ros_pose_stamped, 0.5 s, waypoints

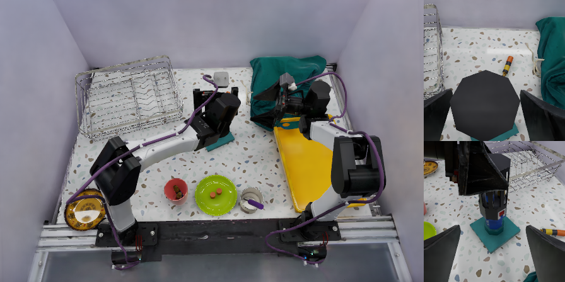R 363 -131 222, 21 98 0, 98 -21 -1, 85. L 397 1 222, 96 4 -27, 4 -100 0, 85. Camera -178 23 961, 49 -1 -87, -3 -100 0
right_pose: {position: {x: 0.3632, y: -0.1311, z: 0.2217}, orientation: {x: -0.552, y: -0.442, z: -0.547, w: 0.448}}
right_gripper: {position: 0.0851}
left_pose: {position: {x: 0.3972, y: 0.0009, z: 0.2217}, orientation: {x: -0.798, y: -0.016, z: -0.602, w: 0.015}}
left_gripper: {position: 0.0853}

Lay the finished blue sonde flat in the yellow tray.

right_pose: {position: {x: 0.3788, y: -0.0612, z: 0.1391}, orientation: {x: -0.630, y: -0.429, z: -0.541, w: 0.356}}
right_gripper: {position: 0.0860}
left_pose: {position: {x: 0.2969, y: 0.0214, z: 0.2436}, orientation: {x: -0.747, y: 0.065, z: -0.658, w: -0.072}}
left_gripper: {position: 0.0860}
